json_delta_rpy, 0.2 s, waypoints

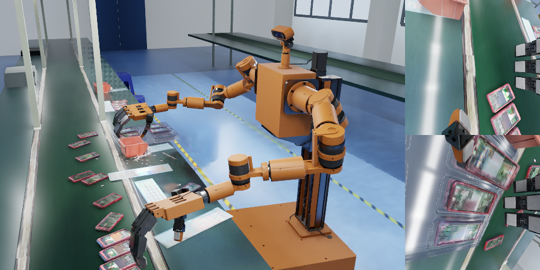R 717 -593 63, 0 -21 -98, -85 51 -11, 87, tips -126 -36 145, -206 -148 118, -164 -167 127, -138 -192 114. L 691 639 118, -23 12 -97, 53 85 -2, 115, tips -129 40 142, -208 171 112, -183 201 109, -152 225 99. Base. Camera 838 1683 872, -22 -91 -34, -97 24 0

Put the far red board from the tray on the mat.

{"right": {"position": {"x": -0.9, "y": 1.0, "z": 2.5}, "rotation": {"roll": -0.2, "pitch": 0.2, "yaw": 0.2}, "grip": 0.75, "index": {"index_x": -0.2, "index_y": -0.1, "index_z": 0.0}}, "left": {"position": {"x": 0.1, "y": -0.2, "z": 0.0}, "rotation": {"roll": 0.1, "pitch": -0.1, "yaw": 0.0}, "thumb": {"thumb_x": 0.6, "thumb_y": 0.4, "thumb_z": -0.1}, "index": {"index_x": 0.3, "index_y": -0.2, "index_z": 0.4}, "middle": {"middle_x": -0.3, "middle_y": 0.2, "middle_z": -0.2}, "ring": {"ring_x": -0.4, "ring_y": 0.4, "ring_z": -0.3}}}
